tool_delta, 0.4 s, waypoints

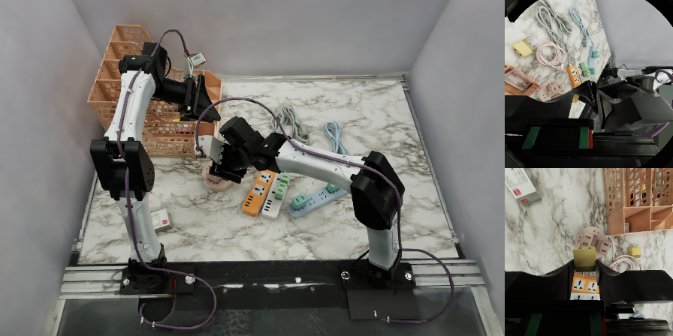R -79 822 465, -65 73 23, 12 -20 97, 41. L -108 692 559, 88 47 7, 44 -77 -47, 51. Camera 948, 0 87 50, 100 0 0

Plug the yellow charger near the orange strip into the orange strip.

R519606460471525480459 L492454527487498506499
